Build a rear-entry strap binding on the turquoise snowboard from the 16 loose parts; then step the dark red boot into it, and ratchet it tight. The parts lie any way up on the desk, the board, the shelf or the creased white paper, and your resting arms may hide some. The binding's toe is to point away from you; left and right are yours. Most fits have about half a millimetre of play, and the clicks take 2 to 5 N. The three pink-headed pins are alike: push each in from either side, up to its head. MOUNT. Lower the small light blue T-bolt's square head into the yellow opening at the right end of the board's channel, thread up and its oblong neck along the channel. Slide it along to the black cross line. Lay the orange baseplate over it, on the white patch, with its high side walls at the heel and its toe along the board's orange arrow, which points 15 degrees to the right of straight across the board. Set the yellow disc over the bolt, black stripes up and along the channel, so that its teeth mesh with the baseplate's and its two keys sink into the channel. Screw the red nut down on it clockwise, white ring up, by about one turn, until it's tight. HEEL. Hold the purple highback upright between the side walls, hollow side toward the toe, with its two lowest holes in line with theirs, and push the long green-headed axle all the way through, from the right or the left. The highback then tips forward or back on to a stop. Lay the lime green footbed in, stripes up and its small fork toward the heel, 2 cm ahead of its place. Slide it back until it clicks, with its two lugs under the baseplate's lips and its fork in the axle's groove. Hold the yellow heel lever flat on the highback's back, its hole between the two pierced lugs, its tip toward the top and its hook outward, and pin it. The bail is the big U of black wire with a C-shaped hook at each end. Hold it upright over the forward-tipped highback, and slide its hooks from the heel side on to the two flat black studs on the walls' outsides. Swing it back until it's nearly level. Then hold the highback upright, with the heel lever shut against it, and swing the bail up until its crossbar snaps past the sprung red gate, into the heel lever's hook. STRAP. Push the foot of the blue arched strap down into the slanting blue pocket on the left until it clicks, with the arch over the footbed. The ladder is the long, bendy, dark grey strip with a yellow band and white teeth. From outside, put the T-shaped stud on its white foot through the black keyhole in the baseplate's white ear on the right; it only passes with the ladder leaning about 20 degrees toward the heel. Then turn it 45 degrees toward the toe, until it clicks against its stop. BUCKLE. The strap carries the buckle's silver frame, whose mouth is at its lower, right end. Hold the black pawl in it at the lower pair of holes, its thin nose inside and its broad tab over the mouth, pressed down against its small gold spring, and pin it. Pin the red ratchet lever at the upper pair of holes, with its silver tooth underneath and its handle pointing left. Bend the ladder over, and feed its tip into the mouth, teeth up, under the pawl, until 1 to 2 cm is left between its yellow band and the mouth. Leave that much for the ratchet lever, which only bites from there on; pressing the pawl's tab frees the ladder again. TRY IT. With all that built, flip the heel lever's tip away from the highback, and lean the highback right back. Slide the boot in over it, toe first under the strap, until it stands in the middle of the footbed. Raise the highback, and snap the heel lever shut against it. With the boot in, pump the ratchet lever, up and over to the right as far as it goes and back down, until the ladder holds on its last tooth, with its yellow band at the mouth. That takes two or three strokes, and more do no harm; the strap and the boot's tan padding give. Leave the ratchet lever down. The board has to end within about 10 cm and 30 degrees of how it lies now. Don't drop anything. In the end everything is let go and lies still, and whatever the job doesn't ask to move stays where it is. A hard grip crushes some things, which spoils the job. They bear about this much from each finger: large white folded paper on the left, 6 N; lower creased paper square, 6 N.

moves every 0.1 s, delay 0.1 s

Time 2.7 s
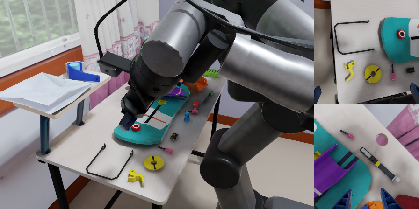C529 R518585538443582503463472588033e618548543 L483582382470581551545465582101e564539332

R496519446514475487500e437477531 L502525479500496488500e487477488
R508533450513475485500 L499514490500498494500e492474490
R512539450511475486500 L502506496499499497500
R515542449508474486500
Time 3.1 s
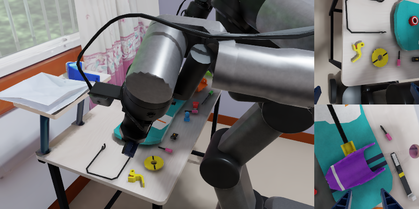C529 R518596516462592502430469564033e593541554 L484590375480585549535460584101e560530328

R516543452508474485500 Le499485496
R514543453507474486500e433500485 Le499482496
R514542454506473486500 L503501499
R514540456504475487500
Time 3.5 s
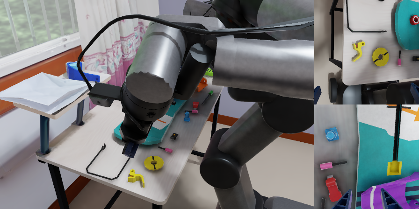C529 R525614496482598500406483530033e568542551 L485590374480585549535460585101e560527327

R514539457502477487500
R510529469501483490500e467507474
R506519479500489494500e473497482 Le498487497
R501509493501494498500 Le498488498
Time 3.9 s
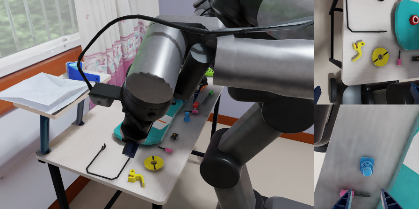C529 R530628480499600499400499502033e553548540 L484590375480585549535460585101e560526327

R500503498
hold
hold
hold
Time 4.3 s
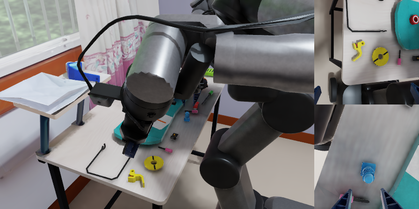C529 R530629479500600500400500499033e550547539 L485590374480585549535460585101e560524327

hold
hold
hold
hold
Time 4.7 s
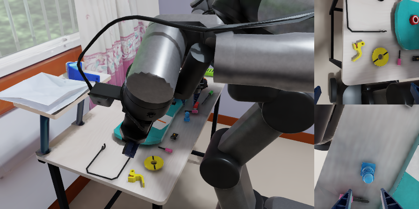C529 R530629479500600500400500498033e550548538 L485590375480585549535460585101e560524327

R499509501500506499500
R498519502501512499500
R499526502501513499500
R501529501500512499500e496503494
R502523501500507499500e491496496
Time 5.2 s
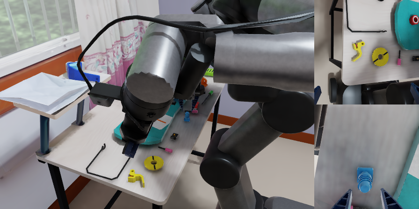C529 R529638479501600500401501514033e551550537 L485590375480585549535460585101e560523327

R500513503
R500505501501500500467
R500502500500500500467
R500501500500500500483
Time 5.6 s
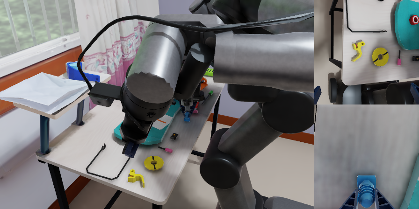C529 R529642480501600501401501517018e549550536 L485590375480585549535460585101e560523327

R500501500500500500484
R500500501500501500484
R500500501
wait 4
R500495501 L501502512502500499500
R499490501 L502505524505501498500
R490483509500502501490 L504509545509501496500
R481479520500504501490e492470514 L505512561511501495500
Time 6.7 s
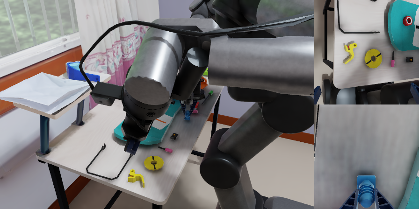C529 R529640481502600500402502518018e549548537 L485592382482583553534454582101e557525327

R467480538500507501490e496464520 L507514569512502494500
R455483551501509501490 L508514572513502493500
R452487556501512501490 L508514573514502493500
R454490552500512501490 L507514573514502494500e468540513
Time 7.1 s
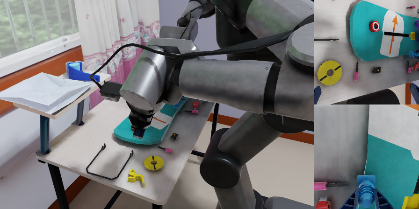C529 R517633497503600500404503529018e549537544 L488598410490573568529437572101e546534327

R467500537501508501490 L506514570512502494500
R479508523501505501490 L506512569512502493500
R492511507 L504509552510502495500
R498511501 L503505536507502497500
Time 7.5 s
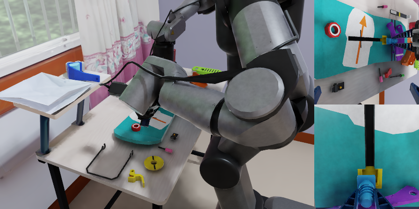C529 R505634511502600500408501539018e550534545 L492603438499561579523423560101e535549334

R500507497 L500503517503501499500
R501502498 L499500506
R500500498
hold
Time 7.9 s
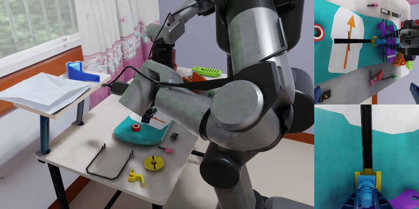C529 R505636511502600500408502540018e550536545 L492604444501558582522420556101e532554338

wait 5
R500499501496500510490
R499499502493500519490
R506502504495501510490
R506505501
R500504500
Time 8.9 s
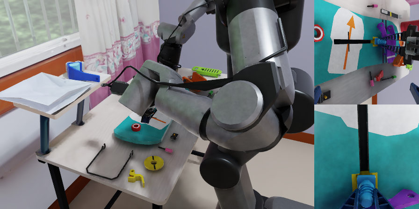C529 R505637511486599494409489539018e559535551 L492604444501558582522420556101e532555338

R500505501
R500504501
R501503501
R502501501
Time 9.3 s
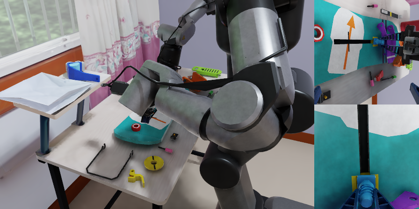C529 R505638511485599494409489539018e559536550 L492604444501558582522420556101e532555338

R504501502
R503502502502500496490
R500503501504500492490
R499503499504500490490
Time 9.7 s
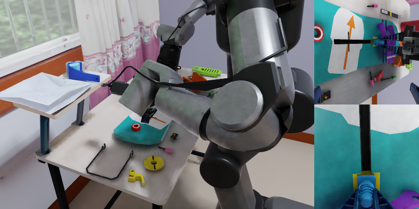C529 R505638512489599496408492539018e557536549 L492604444501558582522420556101e532555338

R499503499504500490490
R499504499502501494490
R499505499
R500505500
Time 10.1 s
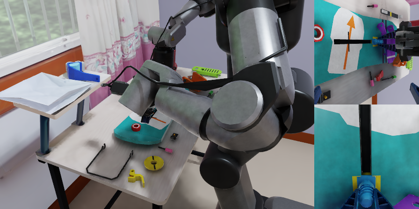C529 R504640511500600500408500539018e550537545 L492604444501558582522420556101e532555338

R500503500
hold
R500500500
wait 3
R499500498
R498500496
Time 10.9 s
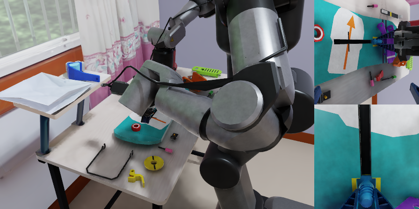C529 R504640511500600500408500539018e550538544 L492604444501558582522420556101e532555338

R498500495
R498500495
R498500495
R498500495
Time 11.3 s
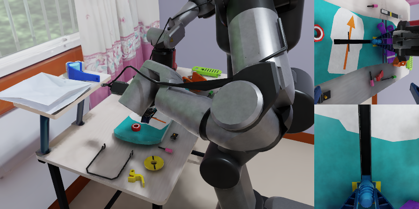C529 R504640510500600500408500539018e549538543 L492604444501558582522420556101e532555338

R498500495
R497500495
R497500495
R498499494
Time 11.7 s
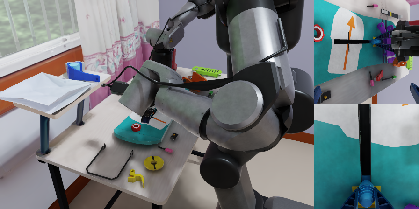C529 R503640508500600500408500539018e548538542 L492604444501558582522420556101e532555338

R498499494
R497500494
R498500495
R499499497
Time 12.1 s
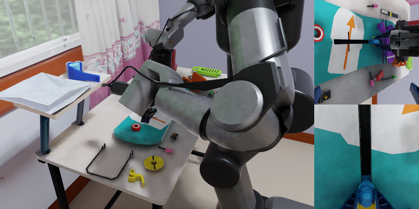C529 R502640507500600500408500539018e547539541 L492604444501558582522420556101e532555338

hold
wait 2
R499500499500500500514
R499500499500500500508
R500500500500500500505
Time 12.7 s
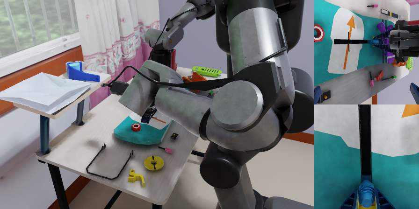C529 R502640506500600500408500539023e547539541 L492604444501558582522420556101e532555338

hold
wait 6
R499495500
R499490500
R500484499500495500500
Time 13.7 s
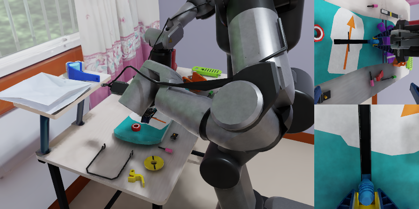C529 R502640506500600500408500539026e547538541 L492604444501558582522420556101e532555338

R500481499500490500500
R499486499500476500500
R499492499500464500500
R501497500500458500500
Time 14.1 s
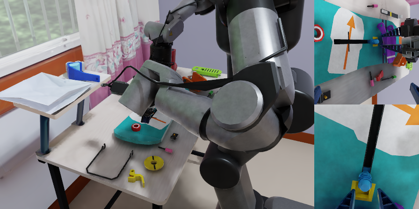C529 R502633506500600500402500520026e546534543 L492604444501558582522420556101e532555338

R501499500500455500500
R502500500500454500500e502500502
R502500500500454500500e503501502
R502500499500456499500
